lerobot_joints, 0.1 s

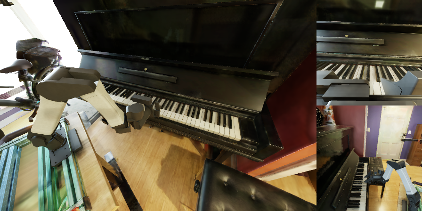R joints -31 135 55 74 -56 -7, 477 -131 34, 91 41 -6, 42 -91 4, 73. Camera 215 -486 476, 45 55 -71, 73 -68 -5
{"j1.pos": -31.5, "j2.pos": 135.3, "j3.pos": 54.8, "j4.pos": 73.9, "j5.pos": -55.7, "j6.pos": -7.3, "grip.pos": 99}

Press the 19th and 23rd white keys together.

{"j1.pos": -30.4, "j2.pos": 135.2, "j3.pos": 52.6, "j4.pos": 76.4, "j5.pos": -53.7, "j6.pos": -6.5, "grip.pos": 99}
